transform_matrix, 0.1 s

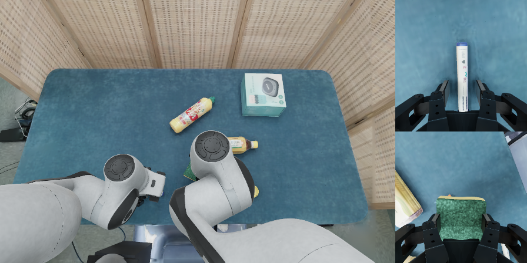R 346 -40 122, 0 0 -100, -92 40 1, 54. L 291 170 23, -6 1 -100, -99 13 6, 40. Camera 222 -16 853, 36 1 -93, 7 -100 1
right matrix: -0.399 -0.917 -0.005 0.346 -0.917 0.399 0.003 -0.040 -0.001 0.006 -1.000 0.122; gripper: 0.054
left matrix: -0.135 -0.989 -0.057 0.291 -0.991 0.135 0.012 0.170 -0.004 0.058 -0.998 0.023; gripper: 0.040

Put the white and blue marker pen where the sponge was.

right matrix: -0.400 -0.917 -0.006 0.346 -0.917 0.400 0.004 -0.040 -0.001 0.007 -1.000 0.122; gripper: 0.014
